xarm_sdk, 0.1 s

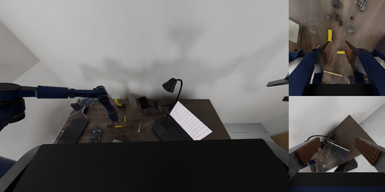R 254 -513 564, 54 12 -83, -54 -71 -45, 75. L 368 271 86, 0 1 -100, 98 18 0, 29. Base. Camera 21 2 861, 62 2 -78, -2 -100 -4
right.set_servo_cartesian([253.5, -512.8, 563.8, -151.7, -18.7, -47.1])
right.set_gripper_position(850)
left.set_servo_cartesian([367.8, 271.1, 85.7, 179.8, -0.3, 100.5])
left.set_gripper_position(331)
base.move(0.0, 0.0, 0.0)

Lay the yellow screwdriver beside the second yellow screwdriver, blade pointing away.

right.set_servo_cartesian([253.5, -513.1, 563.8, -151.7, -18.7, -47.1])
left.set_servo_cartesian([348.8, 263.3, 88.3, 179.7, -0.5, 97.5])
left.set_gripper_position(327)
